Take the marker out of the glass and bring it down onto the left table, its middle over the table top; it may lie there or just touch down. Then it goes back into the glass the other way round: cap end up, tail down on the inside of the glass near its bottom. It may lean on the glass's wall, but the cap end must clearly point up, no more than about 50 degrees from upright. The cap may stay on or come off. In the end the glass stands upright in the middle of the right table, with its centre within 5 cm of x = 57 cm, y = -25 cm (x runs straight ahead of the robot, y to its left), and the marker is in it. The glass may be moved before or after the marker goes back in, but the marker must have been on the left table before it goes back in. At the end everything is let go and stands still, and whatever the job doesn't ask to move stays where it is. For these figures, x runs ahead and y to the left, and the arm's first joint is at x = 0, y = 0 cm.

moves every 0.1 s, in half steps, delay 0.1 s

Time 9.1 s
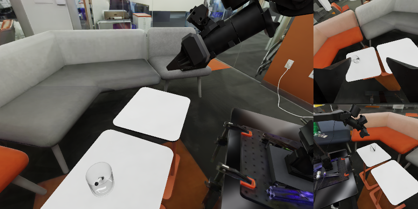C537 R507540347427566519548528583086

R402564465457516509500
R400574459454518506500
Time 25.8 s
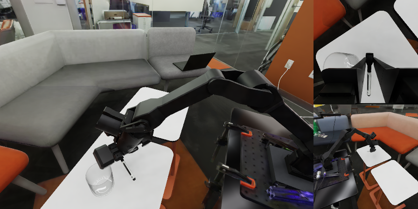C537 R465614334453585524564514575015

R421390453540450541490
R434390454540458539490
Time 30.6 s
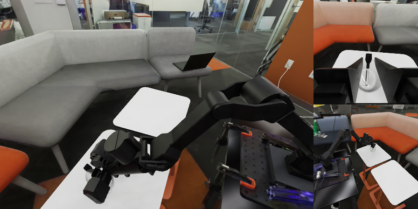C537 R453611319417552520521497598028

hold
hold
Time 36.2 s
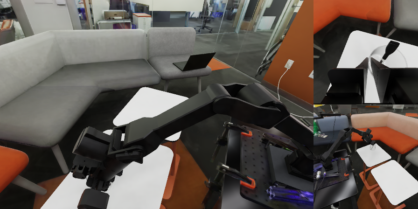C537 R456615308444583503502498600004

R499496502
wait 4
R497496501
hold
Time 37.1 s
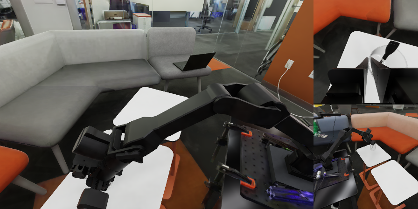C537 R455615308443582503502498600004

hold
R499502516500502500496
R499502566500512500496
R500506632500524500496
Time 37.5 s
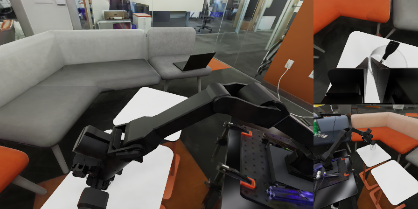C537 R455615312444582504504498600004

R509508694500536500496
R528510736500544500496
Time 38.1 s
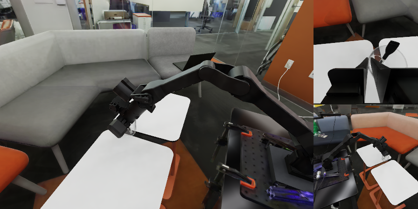C537 R471617385452582530550498586004

R631508718500546500496
R625508674500538500496
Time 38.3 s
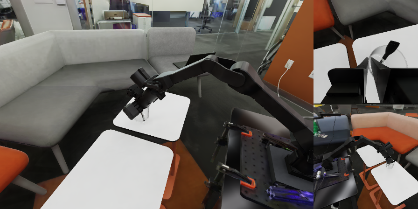C537 R485618408458582538564498577004

R602504627500530500496
R563504572500518500496
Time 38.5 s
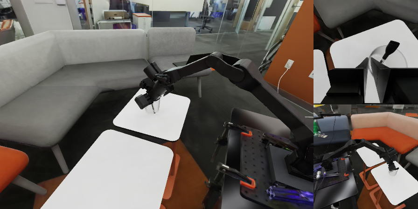C537 R496618422462582542572498569004

R524500526500506500496
hold
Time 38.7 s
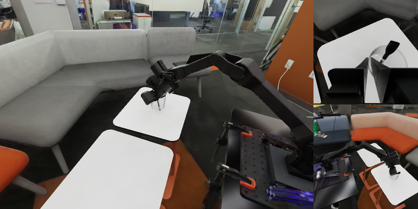C537 R499619425464582543574498567004

R497500498
hold
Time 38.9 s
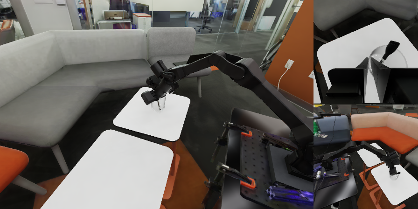C537 R499619425463582543574498567004

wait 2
R499504502
R499506502
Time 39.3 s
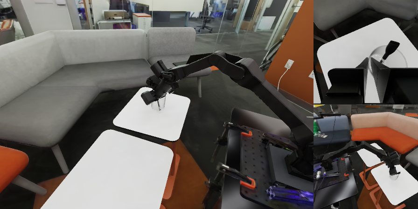C537 R499619425463582543574498567004

R501508503
R499508502
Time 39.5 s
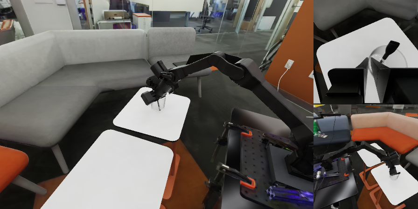C537 R499620425463582543574498567004

R502508501
R501508503
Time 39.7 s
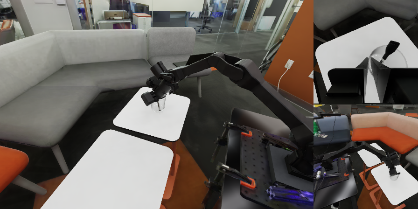C537 R499620425463582543574498567004

R501510503
R499508502
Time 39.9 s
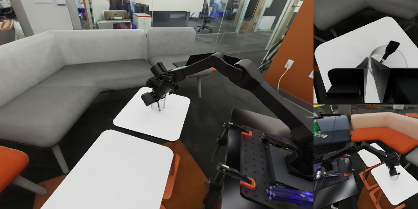C537 R499621425463582543574498567004

hold
hold
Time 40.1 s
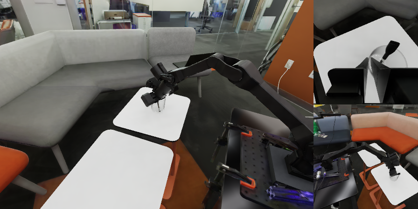C537 R499622426463582543574498567004

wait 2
R502500501502502501526
R502500501502502501526
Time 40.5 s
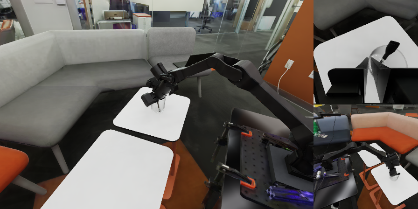C537 R499622426463582543574498567008

R501502498500500500521
hold
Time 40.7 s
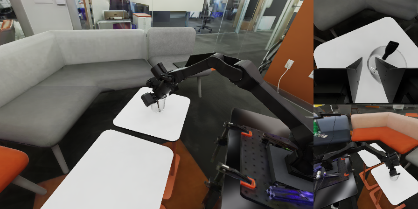C537 R499622426463582544574498567030

hold
hold
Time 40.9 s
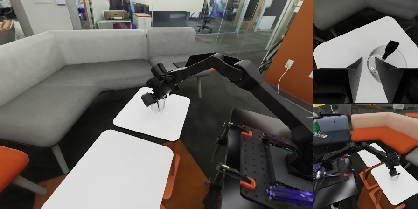C537 R499622426463582544574498567029

hold
hold
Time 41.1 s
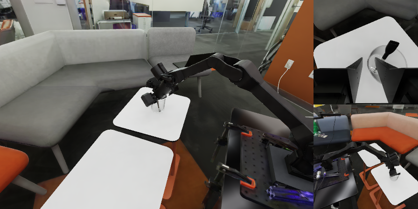C537 R499622426463582544574498567029

R505490496
R508482491
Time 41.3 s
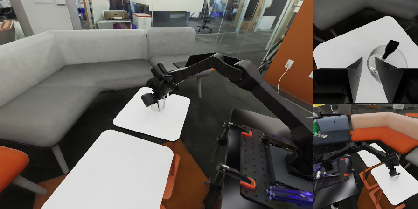C537 R500621425463582544574498567029

R510478487
R510478487
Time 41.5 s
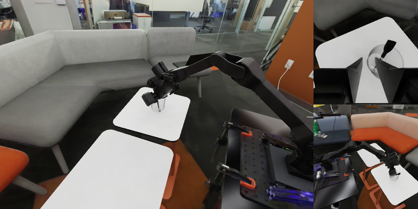C537 R501619424463582544574498567029

R511478490
R509478489
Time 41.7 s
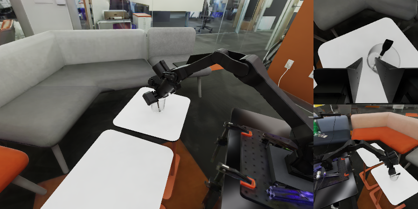C537 R502617423463582544574498567029

R509476489
R508476491
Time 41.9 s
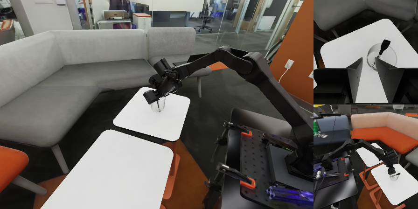C537 R502614422463582544574498567029

R508476491
R510478492
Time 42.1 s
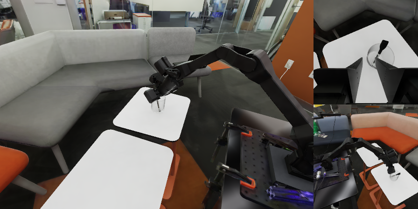C537 R503612421463582544574498567029

R506476490
R508474491
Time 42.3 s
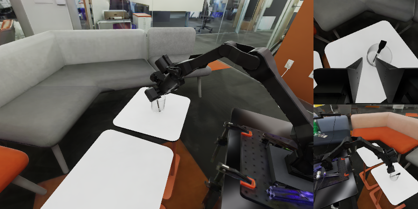C537 R504610420463582544574498567029

R504486493
R501496498
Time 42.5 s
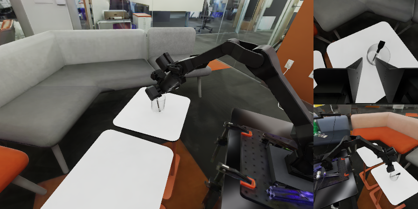C537 R504607420463582544574498567029

hold
hold
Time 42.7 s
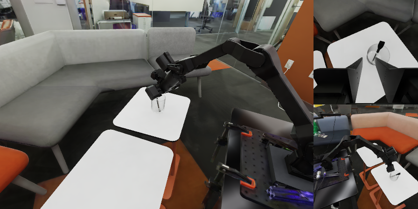C537 R504608419463582544574498567029

hold
hold
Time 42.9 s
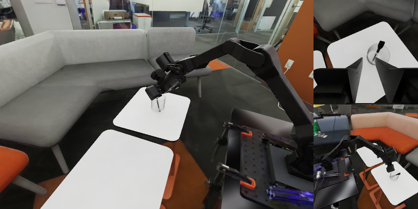C537 R504608419463582544574498567029

hold
hold
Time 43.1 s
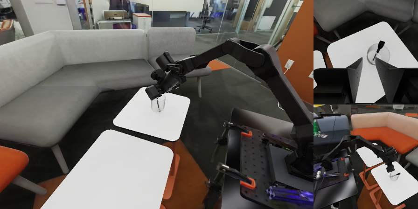C537 R504608419463582544574498567029

hold
hold
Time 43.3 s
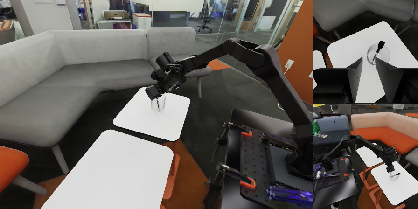C537 R504608419463582544574498567029

hold
hold
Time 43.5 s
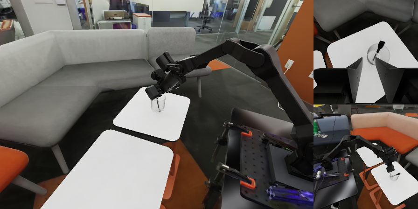C537 R504608420463582544574498567029

hold
hold
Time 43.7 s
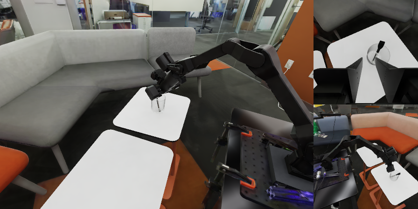C537 R504608419463582544574498567029

done
